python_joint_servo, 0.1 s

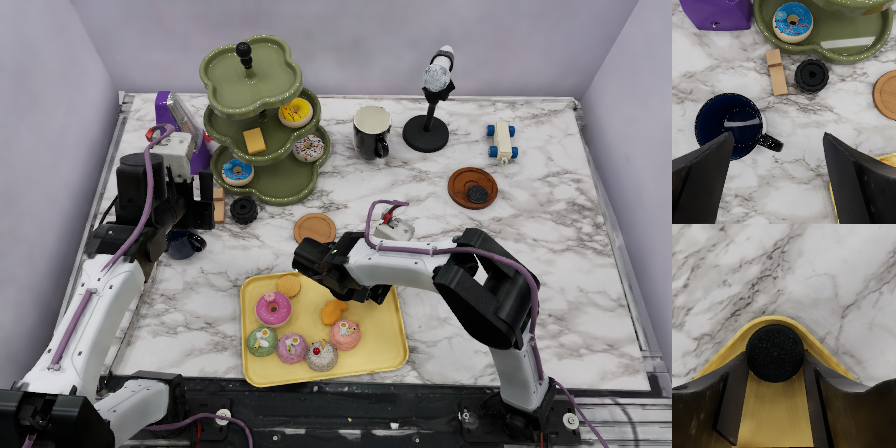R joints 57 116 76 -54 47 96, 269 -64 22, 57 -44 -70, -60 -80 1, 44. L joints -5 62 51 -22 1 0, 330 279 190, 82 -7 -57, -8 -100 0, 74. Camera -165 16 955, 51 0 -86, 1 -100 0
right.servo_j([0.999, 2.030, 1.323, -0.945, 0.813, 1.675])
right.gripper.move(0.044)
left.servo_j([-0.079, 1.090, 0.886, -0.391, 0.009, -0.002])
left.gripper.move(0.074)

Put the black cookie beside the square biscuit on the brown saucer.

right.servo_j([1.000, 2.028, 1.330, -0.948, 0.813, 1.675])
right.gripper.move(0.000)
left.gripper.move(0.075)
